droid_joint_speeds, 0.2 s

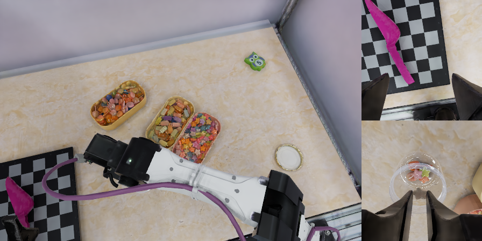R joints 55 127 114 -59 1 -1, 277 84 85, 18 26 -95, 82 -58 0, 18. L joints 25 51 59 -64 21 27, 200 349 197, 62 -11 -78, -16 -99 1, 85. Camera 152 0 740, 36 -10 -93, -24 -97 1

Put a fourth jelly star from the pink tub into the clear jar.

[0.00, -0.01, -0.09, 0.10, 0.00, 0.00, 0.94, 0.00, 0.00, 0.00, 0.00, 0.00, 0.00, 0.00]
